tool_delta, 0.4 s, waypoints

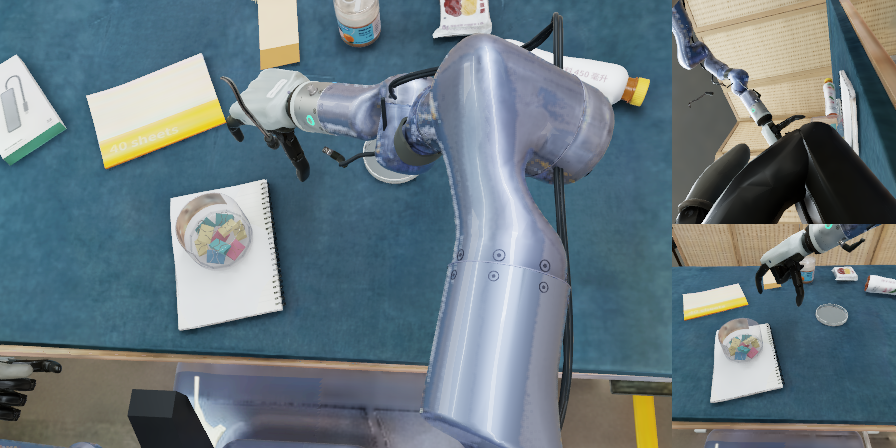R -185 733 436, -22 90 -37, -79 6 61, 105, tips -18 70 136, -24 160 138, -29 81 83, -46 75 77, -61 73 66. L -495 773 160, 94 -19 30, 12 97 22, 47, tips 15 89 122, 34 127 144, 31 75 86, 43 76 68, 56 77 54. Camera 847, -12 91 41, 99 14 0

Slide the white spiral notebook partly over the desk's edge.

R506519514506499496500 L519512502504495489497t500499501
